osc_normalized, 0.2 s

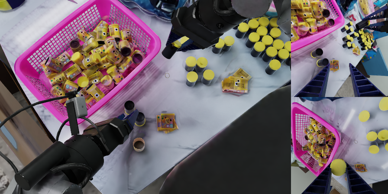R 410 -251 176, 36 30 -88, -72 -51 -47, 30. L 342 -57 150, 27 -81 -52, -43 -59 69, 45. Camera 143 43 899, 26 -20 -94, -61 -79 0

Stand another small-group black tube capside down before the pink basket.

[-0.140, 0.236, 0.075, 0.270, 0.061, -0.111, 0.63, -0.010, 0.069, 0.092, -0.244, 0.079, 0.029, 0.07]
